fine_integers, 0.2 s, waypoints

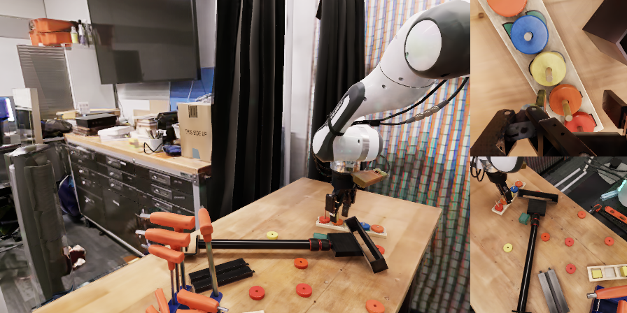R 498 -373 40, 0 2 -100, 13 99 2, 57. Camera 153 463 475, 68 -69 -25, -72 -70 -2
49781,-37302,3982,-2043,-31329,-327,5747

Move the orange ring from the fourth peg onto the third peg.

50570,-38191,2836,-1804,-31343,-10,5700
